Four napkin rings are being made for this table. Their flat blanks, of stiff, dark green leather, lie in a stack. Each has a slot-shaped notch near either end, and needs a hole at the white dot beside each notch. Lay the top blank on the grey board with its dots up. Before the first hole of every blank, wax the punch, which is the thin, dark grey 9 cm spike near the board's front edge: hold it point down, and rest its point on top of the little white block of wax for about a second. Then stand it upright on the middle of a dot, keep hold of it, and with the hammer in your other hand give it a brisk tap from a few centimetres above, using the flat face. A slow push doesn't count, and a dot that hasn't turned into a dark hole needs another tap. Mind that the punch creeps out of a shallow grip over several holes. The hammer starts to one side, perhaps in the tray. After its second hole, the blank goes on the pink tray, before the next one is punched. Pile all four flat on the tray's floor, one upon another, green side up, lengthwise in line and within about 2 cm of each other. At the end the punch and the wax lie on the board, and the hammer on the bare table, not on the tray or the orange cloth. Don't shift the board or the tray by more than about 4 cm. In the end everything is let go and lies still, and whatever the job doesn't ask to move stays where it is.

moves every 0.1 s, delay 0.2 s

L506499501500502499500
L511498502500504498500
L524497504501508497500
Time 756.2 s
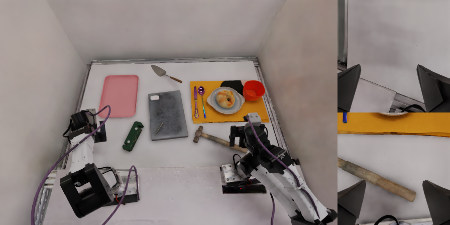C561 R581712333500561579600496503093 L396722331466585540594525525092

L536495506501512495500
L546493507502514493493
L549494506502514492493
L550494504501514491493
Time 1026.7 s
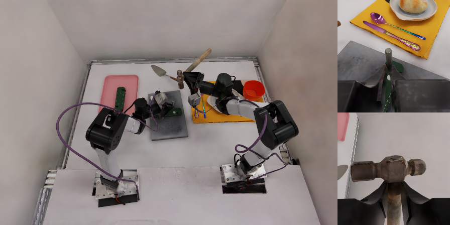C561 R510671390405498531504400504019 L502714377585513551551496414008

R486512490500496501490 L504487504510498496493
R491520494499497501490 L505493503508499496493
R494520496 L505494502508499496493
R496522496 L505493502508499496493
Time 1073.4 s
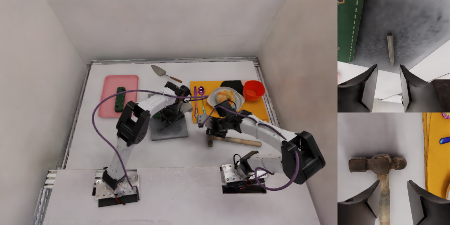C561 R555727344466592520515484598043 L489729355495600498550501414040

R528463493496499498500 L506489533509516473513
R529469490495497497500 L510491534509516473508
R522478487495496498500 L512490527508514478506
R517483485495496498500 L514489527509514478508
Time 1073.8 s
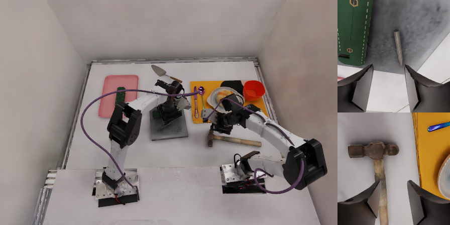C561 R560718345467592522518484597043 L488727360512599501539496408054

R512485486496496499500 L513487525509514478508
R510485489496496499500 L511486522508512479506
R507486491497497499500 L510486521508511480506
R505488491498497500500 L509486520508509482506
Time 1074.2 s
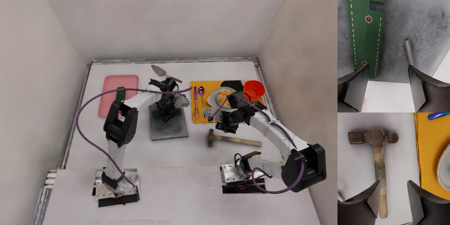C561 R564715344468593519517486598043 L490728366527596502528494404064

R503491490497498500500 L509487518508509483500
R503491491498498500500 L509487517507509483500
R503492491 L508487515507507485500
R503492491 L507488515506507485500
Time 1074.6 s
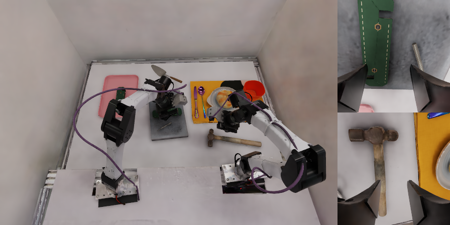C561 R565714344468593519516486598043 L491729370538592503520495402070

R503492492 L507490514506507486500
R503494494 L507489512505506487500
R502498495 L506490509505504489500
R501501496 L505491506503503492500
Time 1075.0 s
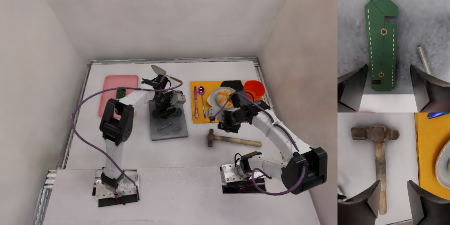C561 R565712343467593519514486598043 L492729373546589503514497401070

R500502498 L504491505503502493500
L504489506503501493500
L504489506503501493500
L503490505503501494500
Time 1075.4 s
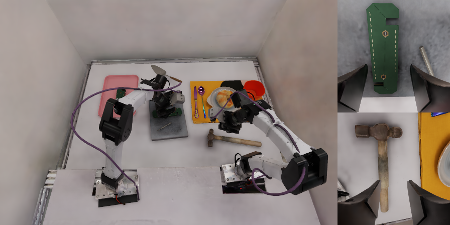C561 R566711342468593517514487598043 L492729374549587503512497401070

L502491504502500496500
L502492502
L502494501
L500498500
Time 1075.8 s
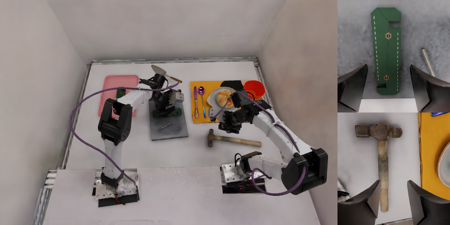C561 R566711342468593517514487598043 L493727375553585504511498401070

hold
hold
hold
hold
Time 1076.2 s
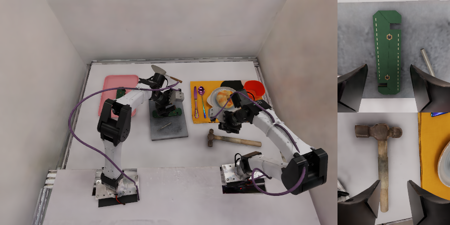C561 R566711342468593517514487598043 L494726375554584505511499401070

hold
hold
hold
L499507501
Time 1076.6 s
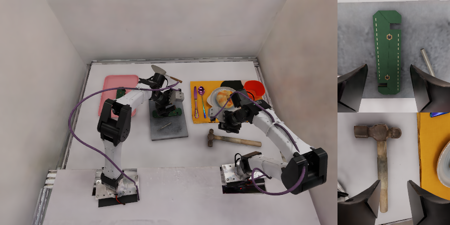C561 R566711343468593517514487598043 L494726375554584505511499401070

L499513502500498501500
L499513502
L498517502
L499517503
L499519502
L498521501
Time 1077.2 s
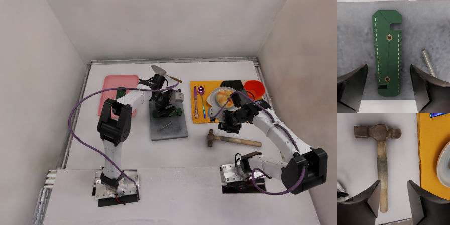C561 R566711343468593517514487598043 L494728375554584506511500401070

L498521501
L498522501498498502500
L498523501498498502500
L498524500497498502500
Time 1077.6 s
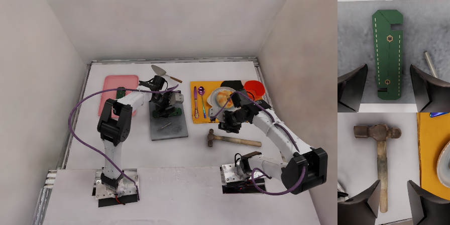C561 R566711343468593517514487598043 L494729376555583507511501401070

L497523499497499502500
L497521499497499502500
L497519499497499502500
L497518499497499503500
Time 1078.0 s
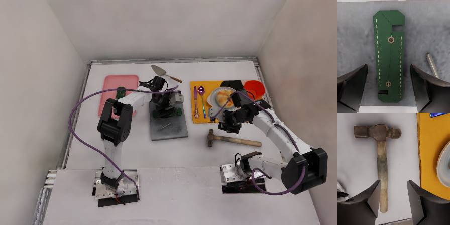C561 R566711343468593517514487598043 L494731376555583508511502401070

L497517499496499503500
L497518499496499503500
L497515499497499502500
L498508501
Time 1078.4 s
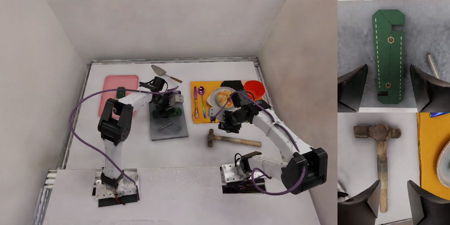C561 R566711343468593517514487598043 L494734376554584506511500401070

L498501502
L499501502
L499501502
L499501502
L499501502
L499501502
L499501502
L499501502
L499501501
L499501501
L499500501500499501490
L499498501500499501490
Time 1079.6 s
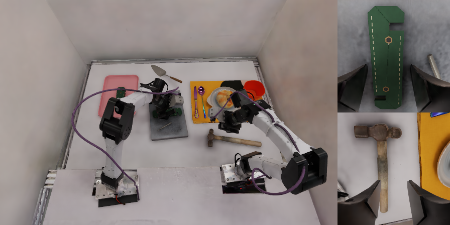C561 R566711343468593517514487598043 L494735375554584506512499401070

L499498501500500501463
L500498499500501500469
L501498498500501500478
L501498497500501499484
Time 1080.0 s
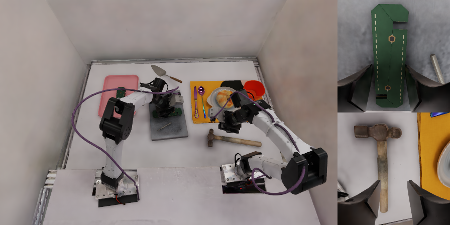C561 R566711343468593517514487598043 L493735376553585507514500401050

L501498497500501499484
L501498497500502499484
L501483497
L501468497
L501463497
L502459500501501499490
L495455502502496498490
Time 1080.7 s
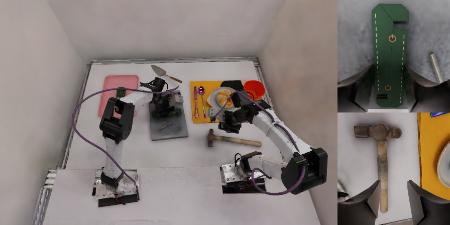C561 R566711343468593517514487598043 L493734376552585506514498401048

L487450504502492498490
L476450509503485497490
L468451514504479497490
L463460516505476497490
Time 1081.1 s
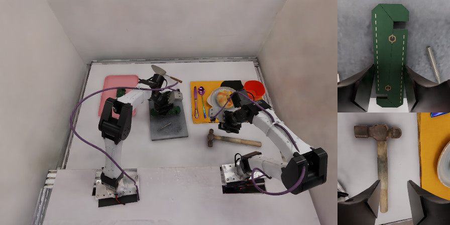C561 R566711343468593517514487598043 L489727377550586507519497402048

L461471515504474497490
L461480514503474497490
L461484516504474497490
L462482519505474497490
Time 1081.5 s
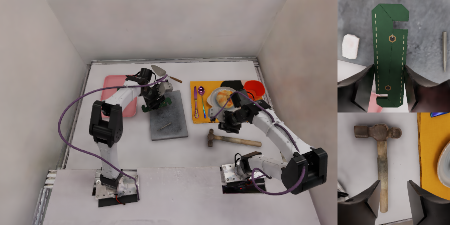C561 R566711343468593517514487598043 L477721382547586520540499408048

L462480520506474496490
L462477522507474496490
L462478522508474497490
L461478522508474497490
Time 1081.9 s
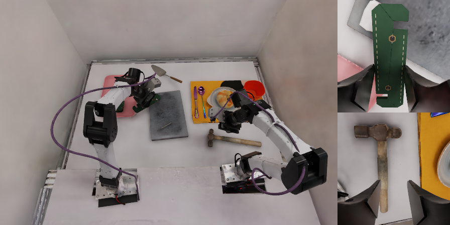C561 R566711343468593517514487598043 L463723386540586531563498422048

L461479521508474498490
L461478522508474498490
L460478522508474498490
L460479522508474498490
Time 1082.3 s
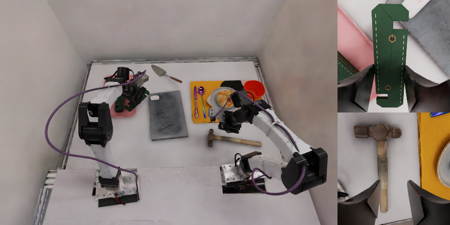C561 R566711343468593517514487598043 L449722391531586541581499441048

L460479524508473498490
L461483525508473498490
L464485526508475498490
L475487524507481499490
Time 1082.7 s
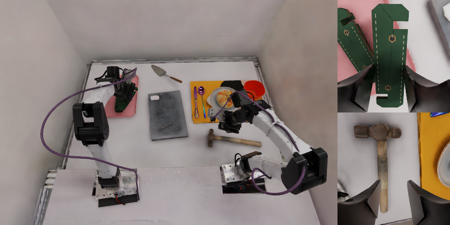C561 R566711343468593517514487598043 L433722395517585550595500468048

L481495521506484499490
L487498518506486499490
L489499517507488499490
L490498516507489499490
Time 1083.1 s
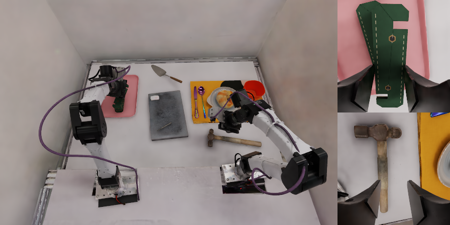C561 R566711343468593517514487598043 L425723398508584553599501484048

L492498514506491500490
L493499511505493500490
L495500509504494500490
L496500509504494499490
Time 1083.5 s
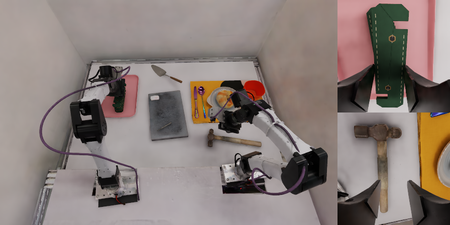C561 R566711343468593517514487598043 L423724401503583555600501493048

L495500508504494499490
L494501508504493499490
L495500507504495500490
L498498507504496500490
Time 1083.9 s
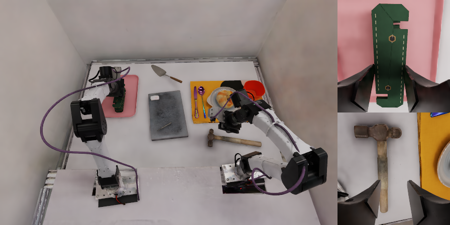C561 R566711343468593517514487598043 L421726402500583556600501498048

L500497505504498500490
L501496505504499500490
L502495505503499500490
L502495505503499499490
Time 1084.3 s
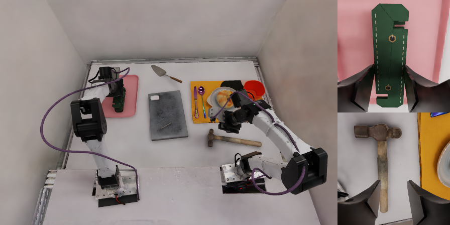C561 R566711343468593517514487598043 L420727402498583556600501501048

L501494505503499499490
L500494504
L501495503
L502496501
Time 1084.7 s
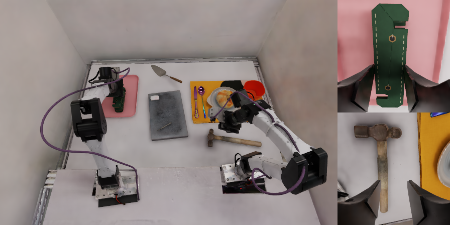C561 R566711343468593517514487598043 L420727403498582557600501503048

L501497501
L501497500
L500497500
L501497500
L500497500
L501497500
L501497500
L501497500
L501498500
L500498500
L500498500
L501506498499501500490
L501515497497501500490
L501521496495501500490
L500527495494500500490
L501530495493500500490
L501533494493500500490
L500528494493500500490
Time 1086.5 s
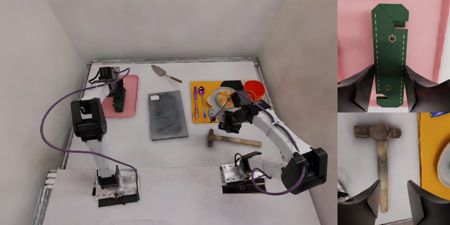C561 R566711343468593517514487598043 L420728403498582557600500503048

L499523495495500500490
L499519496496500500520
L499518496496500500520
L500518496496500500517
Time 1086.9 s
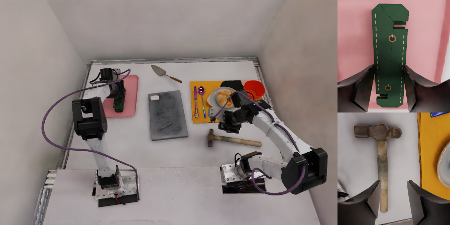C561 R566711343468593517514487598043 L420731403498583555600500503048

L500518496496501500500
L500518496496501500500
L500514496496500500500
L500507497
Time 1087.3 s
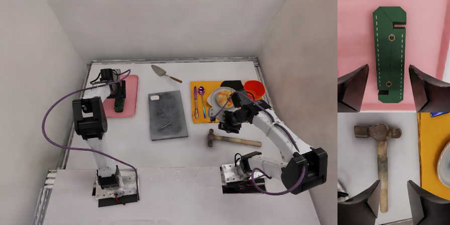C561 R566711343468593517514487598043 L420732403498584554600500503066

L500481499
L499458499
L500454500
L499451503
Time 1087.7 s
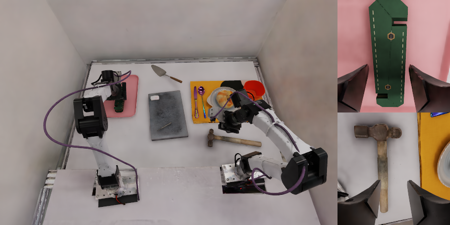C561 R566711343468593517514487598043 L420735401499586551600500503066

L500449498
L500445494
L500439489
L500435485504500501500
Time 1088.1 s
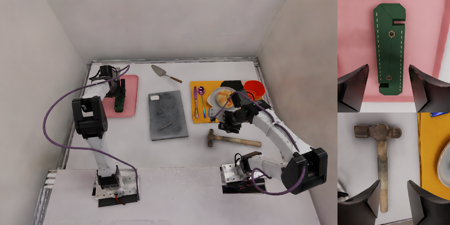C561 R566711343468593517514487598043 L420728401499587550600500503066

L501436481504500501500
L502439478503500501500
L502450481
L501458484
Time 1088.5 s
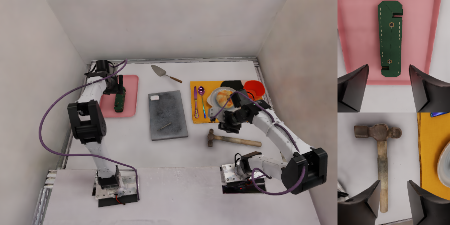C561 R566711343468593517514487598043 L420715398499586551600500503066

L501469489
L500475493
L500477496
L500477498503500501500
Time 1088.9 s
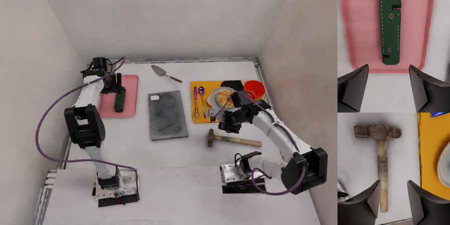C561 R566711343468593517514487598043 L421709394499587550600500503066

L500476499504500501500
L500476500504500501500
L500478500504500501500
L500484500503500501500
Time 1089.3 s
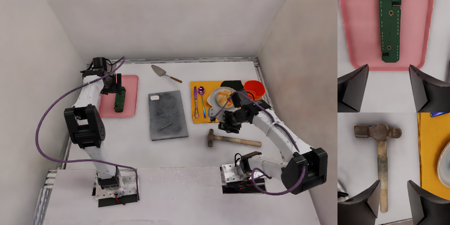C561 R566711343468593517514487598043 L421708393499587549600500503066

L500494500
L500502499
L500506500
L500505500
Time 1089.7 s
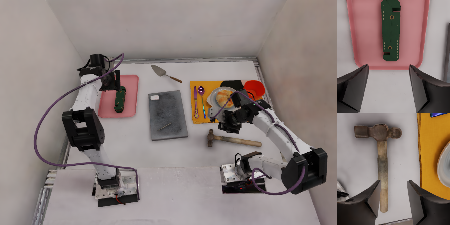C561 R566711343468593517514487598043 L421701393498585553600500503066

L500505501
L500505501
L500505501
L500504501
L500504501
L501504501
L501504501
L501504501
L500502501
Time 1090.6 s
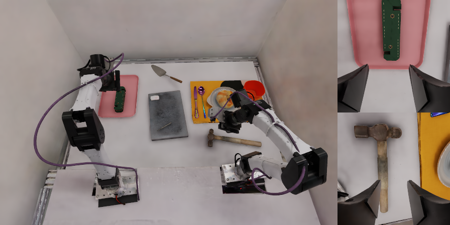C561 R566711342468593517514487598043 L420702393498585552600500503066

hold
hold
hold
hold
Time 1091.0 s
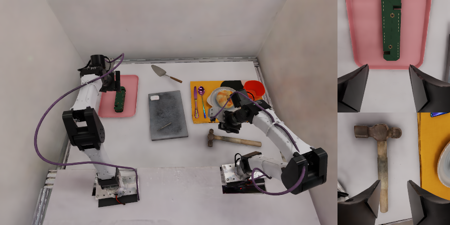C561 R566711342468593517514487598043 L420703393498586552600500503066

hold
hold
hold
hold
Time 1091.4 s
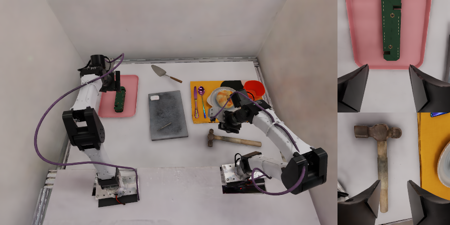C561 R566711342468593517514487598043 L420703393498586552600500503066

hold
hold
hold
hold
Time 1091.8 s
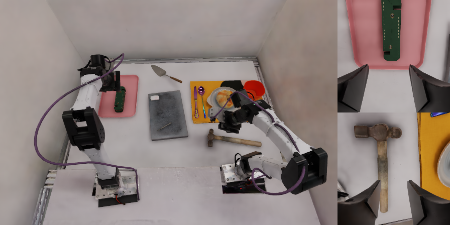C561 R566711342468593517514487598043 L420703393498585552600500503066

hold
hold
